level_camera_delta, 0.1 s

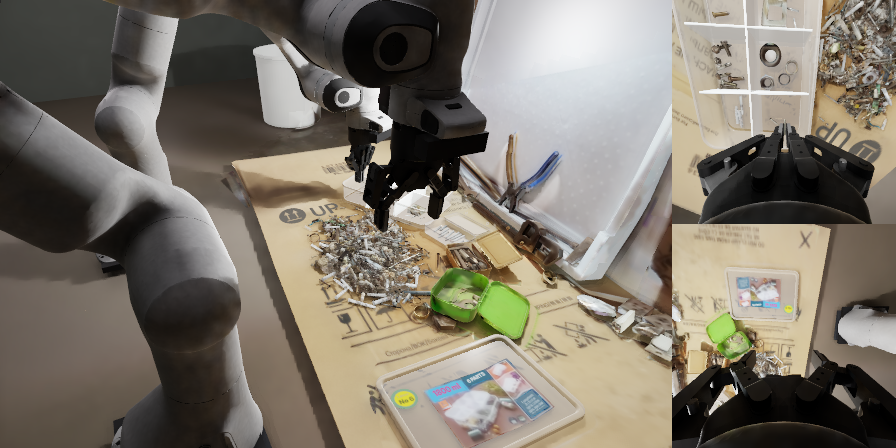R 108 345 570, -3 100 -1, -90 -3 -44, 85. L 69 571 1192, -1 100 0, -59 -1 -81, 4. Camera 647, 0 53 85, 100 0 0

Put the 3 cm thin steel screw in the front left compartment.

L509513499500500499496
